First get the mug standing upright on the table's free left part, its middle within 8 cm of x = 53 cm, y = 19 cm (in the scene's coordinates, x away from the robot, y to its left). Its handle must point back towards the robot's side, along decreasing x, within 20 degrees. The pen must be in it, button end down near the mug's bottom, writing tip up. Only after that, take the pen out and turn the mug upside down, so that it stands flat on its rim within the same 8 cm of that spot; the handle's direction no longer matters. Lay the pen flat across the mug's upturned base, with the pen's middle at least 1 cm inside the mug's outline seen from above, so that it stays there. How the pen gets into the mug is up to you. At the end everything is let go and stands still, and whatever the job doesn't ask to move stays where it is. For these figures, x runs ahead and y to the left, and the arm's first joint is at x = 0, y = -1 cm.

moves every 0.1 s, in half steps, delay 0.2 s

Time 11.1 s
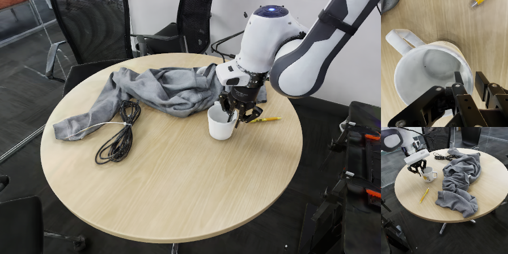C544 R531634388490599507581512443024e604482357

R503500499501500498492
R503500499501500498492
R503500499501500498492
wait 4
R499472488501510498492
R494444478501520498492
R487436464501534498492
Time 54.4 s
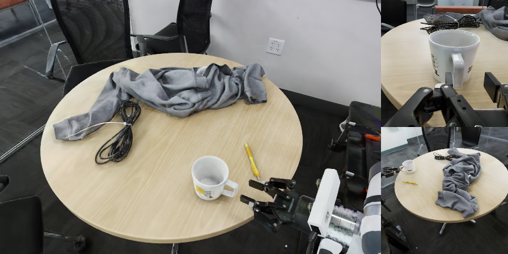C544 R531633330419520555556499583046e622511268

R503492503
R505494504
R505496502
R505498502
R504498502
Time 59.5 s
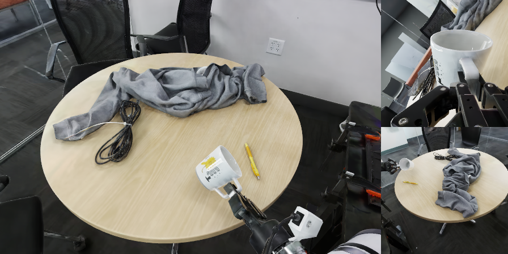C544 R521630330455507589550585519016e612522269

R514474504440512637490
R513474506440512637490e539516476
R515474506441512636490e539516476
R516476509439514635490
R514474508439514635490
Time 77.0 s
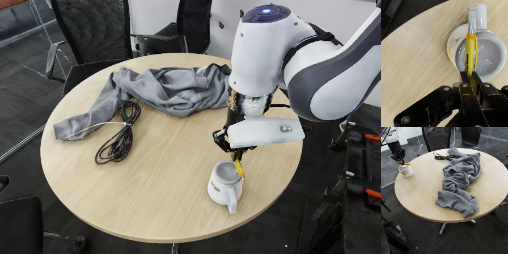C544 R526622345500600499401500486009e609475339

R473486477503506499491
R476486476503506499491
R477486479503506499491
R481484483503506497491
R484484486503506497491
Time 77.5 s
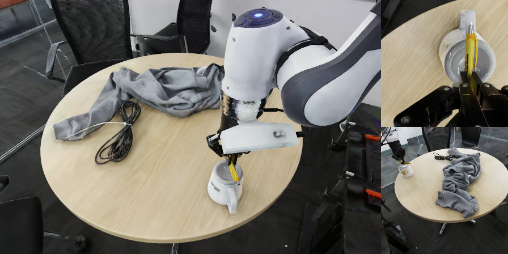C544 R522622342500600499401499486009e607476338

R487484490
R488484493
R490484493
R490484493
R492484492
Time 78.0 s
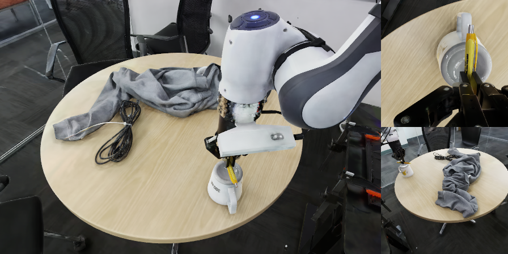C544 R521622341500600499401500487009e606477338

R496488494
R499492497
R502494501
R504496502
R504496502
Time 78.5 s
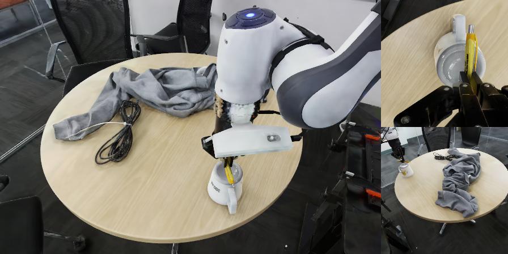C544 R520621340501600500401501489009e606477337

R504496502
R504496502
R504496502
R504498502
R504498502
R504500502
R504500502
R504500502
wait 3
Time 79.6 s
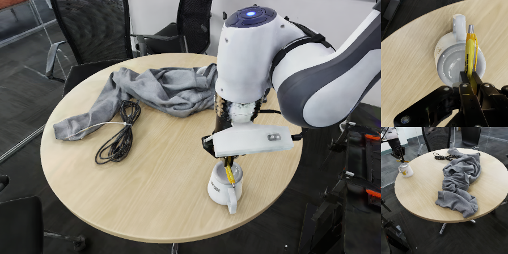C544 R520620340501600500401501489009e606476337

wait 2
R501514498
R502528496
R500536496
R495544498
R488544497
R486542496
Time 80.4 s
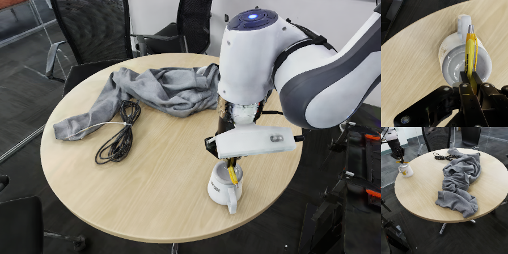C544 R522622340502600500401502489009e606477337

R484534497
R484524497
R482518496498498504519
R481514498498498504519
R481514498498498504519
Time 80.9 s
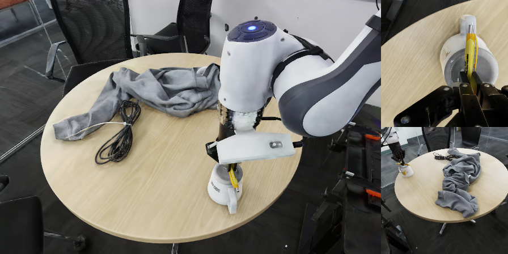C544 R523626340502600500401503489009e604478337

R481514498498498504510
R484512497
R488510497
R490488498
R495464498
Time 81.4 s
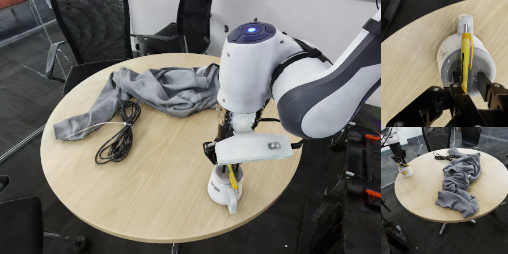C544 R522626340501600500401501489028e603479337

R497428497499500502516
R506398496498500499516
R515374496499500497529
R519362495500500496520
R524394495500500496515
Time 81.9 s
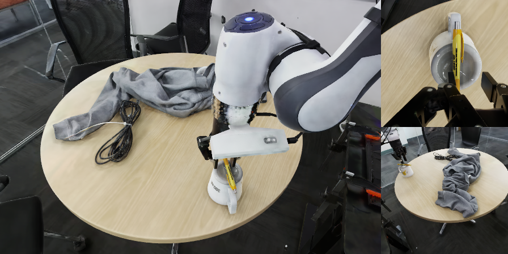C544 R518620340499600500401499488042e605477338

R527432494500500496510
R529466493
R529488493
R529492493498500495500
R527492492
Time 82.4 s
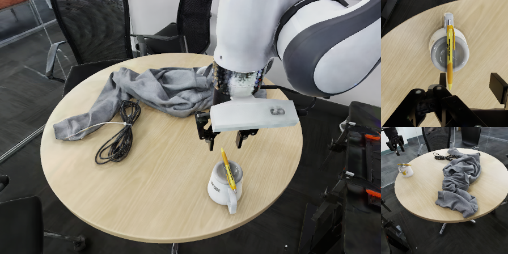C544 R517606341498600500401498488060e614471338

R523488493
R516488494
R511488494
R506494496
hold
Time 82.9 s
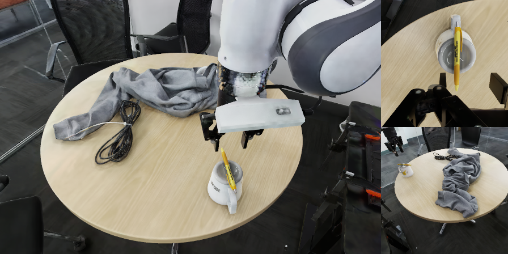C544 R520606340500600500401500488060e615471337

hold
R496504500
R496502500
R495502502
R495502502
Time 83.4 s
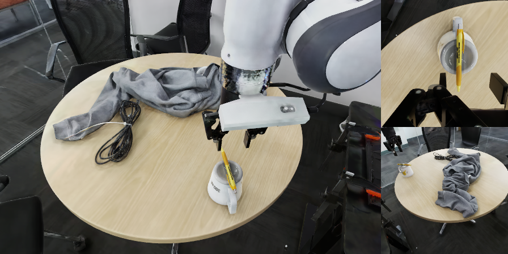C544 R521605340500600500401500488060e617470337

R495502502
R495502502
R495502502
R495502502
R495502502
R495502502
R496502500
R496504500
R496504500
R498504499
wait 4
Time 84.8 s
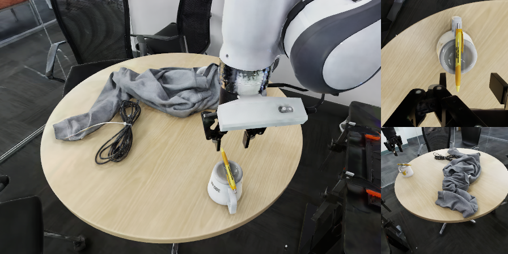C544 R520605340501600500401500488060e616470337

hold
hold
hold
hold
hold
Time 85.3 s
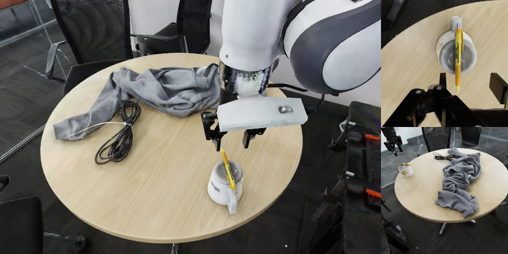C544 R520605340501600500401500488060e616470337

hold
hold
hold
hold
hold
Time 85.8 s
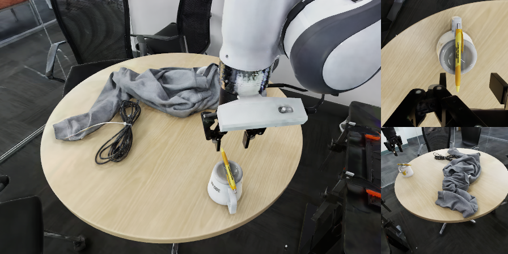C544 R520605340501600500401500488060e616470337

hold
hold
hold
hold
hold
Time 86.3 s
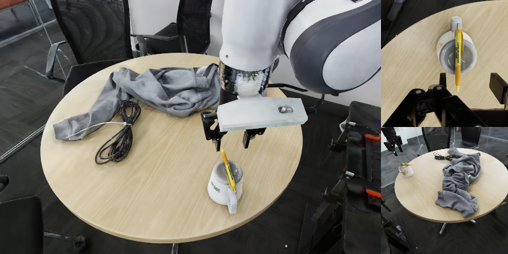C544 R520605340501600500401500488060e616470337

done
